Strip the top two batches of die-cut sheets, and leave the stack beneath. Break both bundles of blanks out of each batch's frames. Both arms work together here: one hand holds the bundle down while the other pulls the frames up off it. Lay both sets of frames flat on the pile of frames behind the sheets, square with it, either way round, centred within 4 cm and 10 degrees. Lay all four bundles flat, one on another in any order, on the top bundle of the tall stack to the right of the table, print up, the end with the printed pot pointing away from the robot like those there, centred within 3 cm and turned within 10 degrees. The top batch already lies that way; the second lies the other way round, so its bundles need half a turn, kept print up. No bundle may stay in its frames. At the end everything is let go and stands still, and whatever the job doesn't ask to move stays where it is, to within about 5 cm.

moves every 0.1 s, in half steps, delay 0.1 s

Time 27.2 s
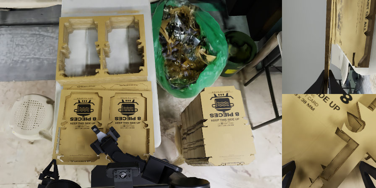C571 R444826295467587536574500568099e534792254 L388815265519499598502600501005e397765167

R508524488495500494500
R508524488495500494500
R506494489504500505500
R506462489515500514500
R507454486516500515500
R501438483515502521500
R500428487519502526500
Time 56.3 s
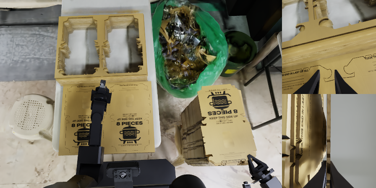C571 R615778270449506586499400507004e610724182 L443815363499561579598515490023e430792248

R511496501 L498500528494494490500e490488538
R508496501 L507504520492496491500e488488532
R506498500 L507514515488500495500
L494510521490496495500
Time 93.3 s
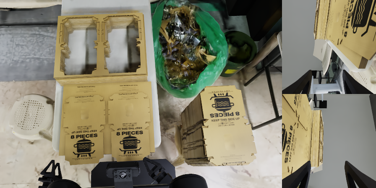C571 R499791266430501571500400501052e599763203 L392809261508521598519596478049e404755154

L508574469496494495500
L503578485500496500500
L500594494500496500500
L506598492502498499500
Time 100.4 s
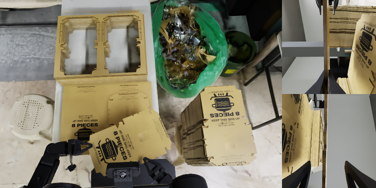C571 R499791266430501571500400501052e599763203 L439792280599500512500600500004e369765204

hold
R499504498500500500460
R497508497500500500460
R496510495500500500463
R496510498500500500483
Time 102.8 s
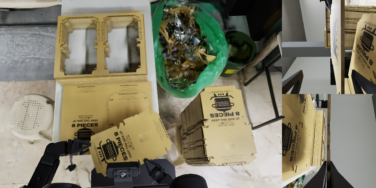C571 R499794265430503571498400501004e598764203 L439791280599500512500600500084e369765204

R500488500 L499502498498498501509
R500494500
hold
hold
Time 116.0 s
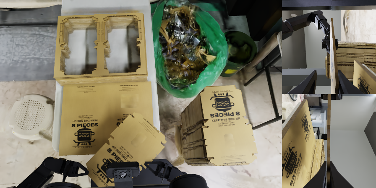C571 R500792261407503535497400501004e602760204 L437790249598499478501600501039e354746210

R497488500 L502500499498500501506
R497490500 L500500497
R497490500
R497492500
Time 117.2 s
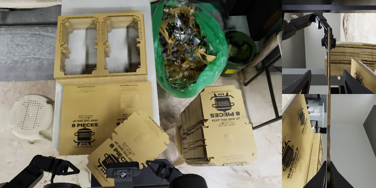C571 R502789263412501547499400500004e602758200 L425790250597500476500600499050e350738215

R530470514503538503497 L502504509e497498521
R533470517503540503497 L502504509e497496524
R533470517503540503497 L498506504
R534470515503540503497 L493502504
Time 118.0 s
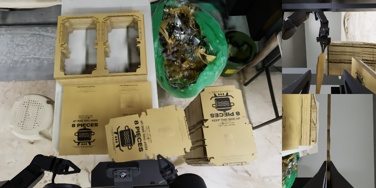C571 R515778270450496586500400495004e591754178 L426790251597498478502600500050e350738218

R536472517503540500497 L497502497
R538468517504540502497
R540472516504540502497
R543476516503540500497
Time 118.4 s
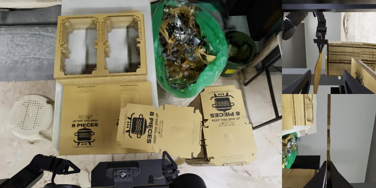C571 R521774273472495596499400494004e582755170 L425790251597499477501600500050e350737220

R544480517501540502497
R547484520501540502497 Le496490517
R548486522501540502497 Le496490517
R553490525500540503497 L496500498
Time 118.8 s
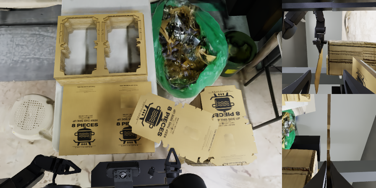C571 R531771276503495600498400495004e569758164 L426790251597498477502600500050e350737221

R556488531501540502497
R558486534503540500497
R560490533503540503497
R560492533503540503497
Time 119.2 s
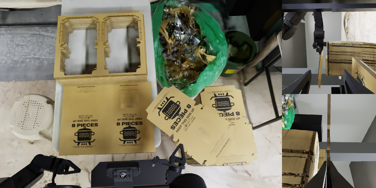C571 R541771281530497595498400498004e557764165 L425790251597499477501600500050e349736222

R559492531501542502497
R559492531501542502497 Le496492514
R557492530503540503497 Le497492515
R559492531503540500497e482554568
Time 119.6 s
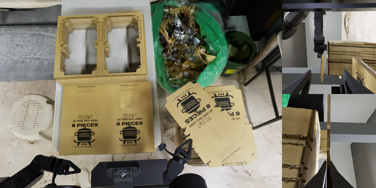C571 R552771287556500583499400500004e546774172 L426790251597498477502600500050e349736223

R559494528501540502497e497554576
R554496535501536502497
R554500532499536498497
R537504521498524501497e510528557
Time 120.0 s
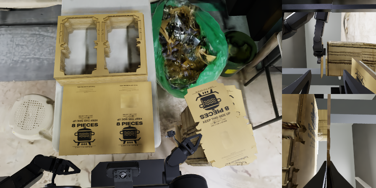C571 R563769292577500564500400500004e542783185 L425790251597499477501600500050e349735224

R528508518498520501497e522520550
R530508519496516498497
R528502526499516498497
R527502519500514500497 Le498492510
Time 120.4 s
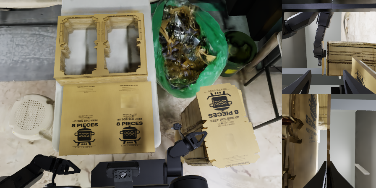C571 R569770294586502551502400501004e542788194 L425790251597499477501600500050e349735224

R521514509495510504497e526508527 Le498492513
R515520505494506505497e534502518
R513514512496500501497
R510512512495500504497
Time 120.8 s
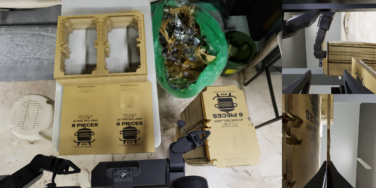C571 R572772294589506545506400503004e544789198 L425790251597499477501600500050e349735226

R509516511494502505497
R512512508497504503497e520502514
R512508505e520502511
R508502509
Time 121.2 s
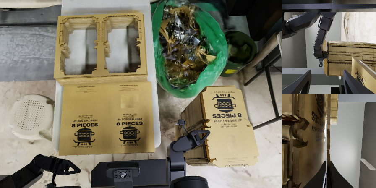C571 R573774295589511544510401504004e544790200 L426790251597499477501600500050e349735226

R507500508
R507502508
R505502506
R504502507
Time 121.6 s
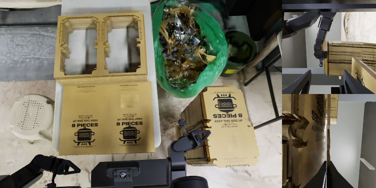C571 R573775295590511543510401505004e546790200 L426790251597499477501600500050e349735226

R504500507
R504498505
hold
hold
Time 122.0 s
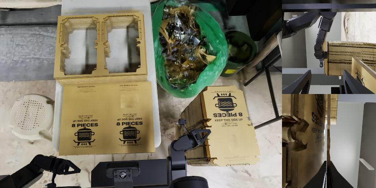C571 R574774296589510544509401505004e546790201 L425790251597499477501600500050e349735226

hold
R500502500498500501540
R500502500500500503540
R500502500495500512538
R499502498490500522517
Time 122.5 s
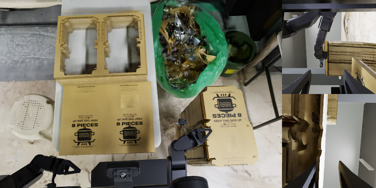C571 R574775296589512544510401507039e546790201 L425790251597499477501600500050e349735226

R502490496492504528505
R500490494491504532500e469514537
R492490491492506531500e463512537
R491488489495504525500
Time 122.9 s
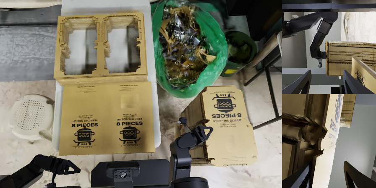C571 R574776297584533542528406518049e543792207 L425790251597499477501600500050e349735226

R472494482500504518500
R462496475501504510500
R459506477498500507500
R459506480
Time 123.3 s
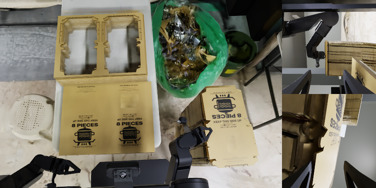C571 R570773295582540540536408517049e538793210 L425790251597499477501600500050e349735226

R465508478495498504500
R467506481495498504500
R472506482
R473508484
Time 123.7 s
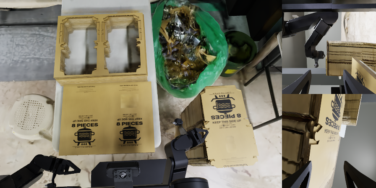C571 R566772293582540541536408517049e536793209 L425790251597499477501600500050e349735226

R474510482495500504500
R476508484495500504500
R474510485497498505500
R481510487497500505500
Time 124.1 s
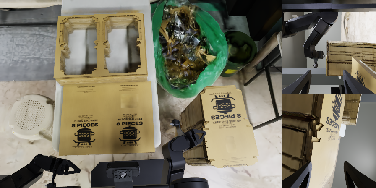C571 R563771292582540541536408517049e534793208 L425790251597499477501600500050e349735226

R487512488494500505500
R489510491
R491510492
R491510492
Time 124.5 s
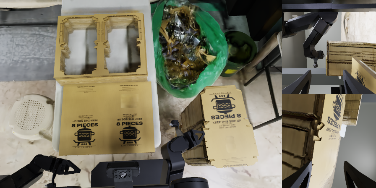C571 R562771291582540541536408518049e533793207 L425790251597499477501600500050e349735226

R491510492
R493508492
R496506493
R497504497
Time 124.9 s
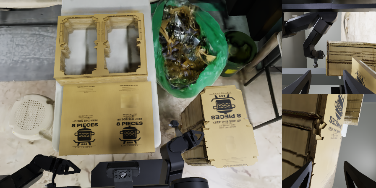C571 R562772290582542540537409518049e532792207 L425790251597499477501600500050e349735226

hold
hold
hold
hold
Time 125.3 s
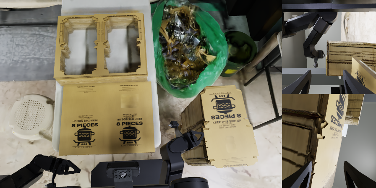C571 R561773290582542540538409519049e532792206 L425790251597499477501600500050e349735226

hold
hold
hold
hold
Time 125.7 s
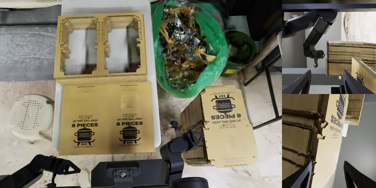C571 R561773290582542540538409519049e532792206 L425790251597499477501600500050e349735226

hold
hold
hold
hold
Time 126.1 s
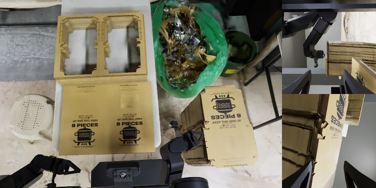C571 R561773290582542540538409519049e532792206 L425790251597499477501600500050e349735226

done
